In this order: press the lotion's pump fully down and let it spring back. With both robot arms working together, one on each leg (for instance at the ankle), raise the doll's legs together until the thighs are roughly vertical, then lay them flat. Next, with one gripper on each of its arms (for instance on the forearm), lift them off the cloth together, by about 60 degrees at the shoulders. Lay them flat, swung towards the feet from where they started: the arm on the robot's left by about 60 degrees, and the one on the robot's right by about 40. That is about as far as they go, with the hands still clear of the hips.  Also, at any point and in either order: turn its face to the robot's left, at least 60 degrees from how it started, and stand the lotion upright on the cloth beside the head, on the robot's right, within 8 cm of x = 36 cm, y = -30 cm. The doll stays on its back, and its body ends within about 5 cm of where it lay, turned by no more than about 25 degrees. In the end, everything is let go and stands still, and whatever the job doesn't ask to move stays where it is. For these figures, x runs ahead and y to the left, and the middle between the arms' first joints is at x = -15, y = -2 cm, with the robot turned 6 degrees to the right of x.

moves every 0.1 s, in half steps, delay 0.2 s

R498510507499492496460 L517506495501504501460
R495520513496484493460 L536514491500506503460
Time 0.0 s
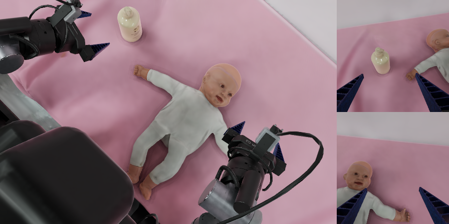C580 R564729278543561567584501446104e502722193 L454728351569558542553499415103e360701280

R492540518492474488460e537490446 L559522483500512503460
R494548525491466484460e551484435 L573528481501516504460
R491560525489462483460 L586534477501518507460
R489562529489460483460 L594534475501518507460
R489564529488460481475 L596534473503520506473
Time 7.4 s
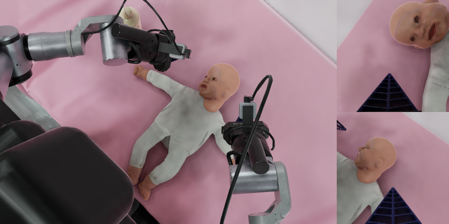C580 R555749291504574567600494500000e550687182 L513760344572569511485530406000e401701321

R496488402483524516500 L409432558486464491500
R499486402483526516500e492470445 L409432558486464491500e426476482
R496488402481528515500e489470447 L409434558486464491500e431474480
R497486404483528514500 L408434562486462491500
R497486404484526515500 L408436562487462493500
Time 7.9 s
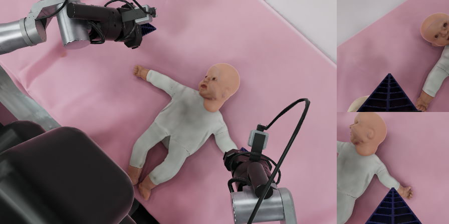C580 R555746266507585552597507476000e550677168 L490743360571565525519517403000e380694319

R500488415484522515500 L422458551487464493500
R499490426486520511500 L435480542487466493500
R500494448490514507500 L465512522490476495500
R497496465494508505500 L490530507494486497500
R499496484497504503500 L500526497496494498500
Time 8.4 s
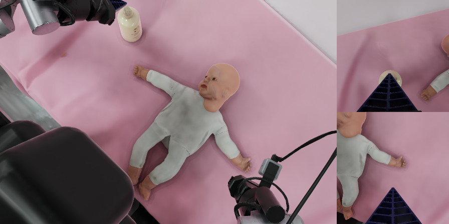C580 R555744244505592538588513455000e548665157 L470733373565565540550503413000e369688315

R499498496 L500508497
hold
hold
hold
hold
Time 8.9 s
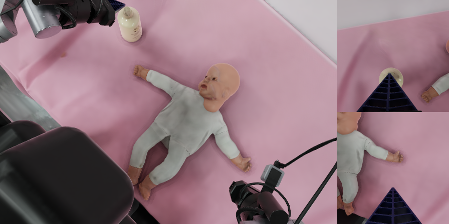C580 R554743241505593536587514452000e547662156 L470736373564565541554501416000e369691313

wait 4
L501506501500500497500
L501512501
L497522500
L497524500
L497526500
L497524500
L496524496
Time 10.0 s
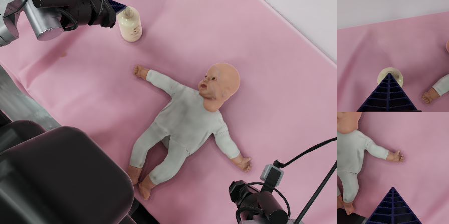C580 R554743241505593536587514452000e547662156 L470739373565564542554500416000e369693311

L495524494
L493522496
L492526494
L490528493
L490526493
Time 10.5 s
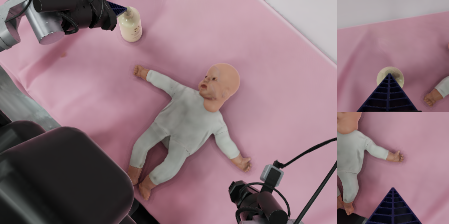C580 R554743241505593536587514452000e547662156 L470742373566562542554501416000e369694310

L492522494
L492520494
L492518494
L492518494
L492518494
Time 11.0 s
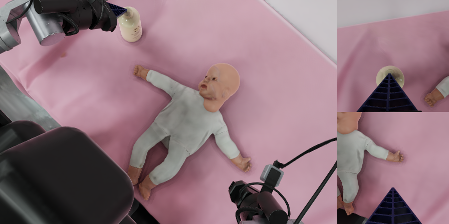C580 R554743241505593536587514452000e547662156 L470744373566562542554501416000e370695309

L492518494
L492518494
L492518494
L492520494
L492524494
L492524494
L490522493496498504500
L490522493496498504500
L489522491494500505500
L489522491494500505500
L489522494496500504500
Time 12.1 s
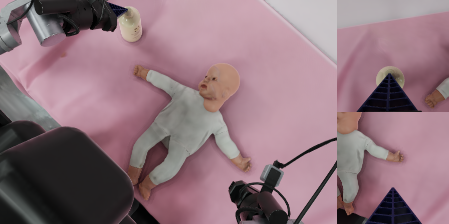C580 R554743241505593536587514452000e547662156 L470744373566561543554501416000e370696309

L489522494497500506500
L489522494496498507500
L487522493494498505500
L489522491496500504500
L489522491496500504500
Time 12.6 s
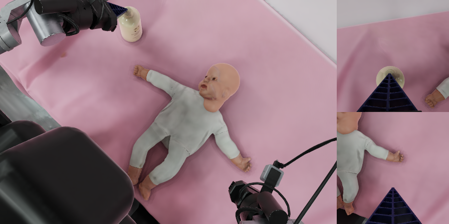C580 R554743241505593536587514452000e547662156 L470744373566562543554501416000e370695309

L489522494496500504500
L489522494496500504500
L489522494496498507500
L487522493496498507500
L489522491496500504500
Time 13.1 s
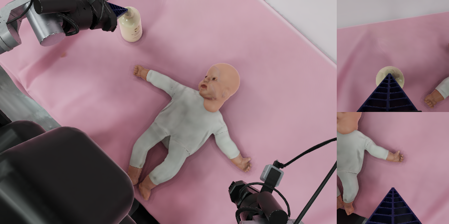C580 R554743241505593536587514452000e547662156 L470744373566561543554500416000e370695309

L489522491496500504500
L489522494494500505500
L489522494494500505500
L489522494497500506500
L487522493497498506500
